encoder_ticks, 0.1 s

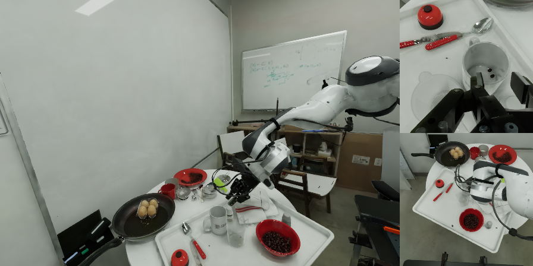R joints -59 68 54 -114 50 186 52, 651 -48 152, 56 43 -71, 63 -78 3, 36. Camera 388 543 640, 55 -80 -24, -83 -55 -6
1376,2818,2659,749,2612,4168,2645,36

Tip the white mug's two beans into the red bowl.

1392,2864,2669,800,2622,4203,2659,36
